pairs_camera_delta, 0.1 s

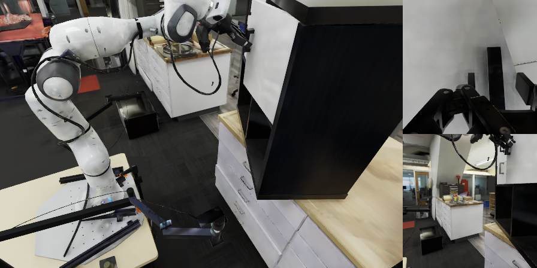R 174 -361 836, 79 25 57, -18 -78 59, 54. Camera 843, 2 -77 -64

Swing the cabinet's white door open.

position x=+0 y=+0 z=+0 grip=-4
